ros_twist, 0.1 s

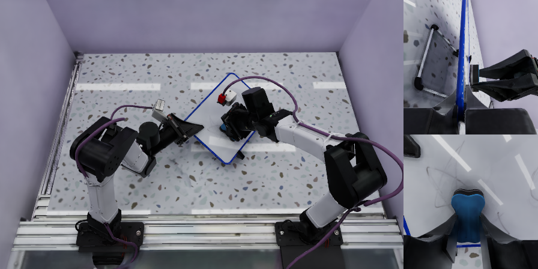R 324 -74 90, 42 55 -72, 78 -63 -2, 28. L 332 34 100, 67 -74 -10, -19 -30 93, 3. Camera -185 28 969, 49 0 -87, 0 -100 0

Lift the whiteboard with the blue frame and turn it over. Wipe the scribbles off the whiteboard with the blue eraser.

right_twist: {linear: {x: -0.038, y: 0.041, z: -0.014}, angular: {x: 0.01, y: 0.01, z: -0.04}}
right_gripper: {position: 0.000}
left_twist: {linear: {x: 0.000, y: 0.000, z: 0.000}, angular: {x: 0.00, y: 0.00, z: 0.00}}
left_gripper: {position: 0.000}
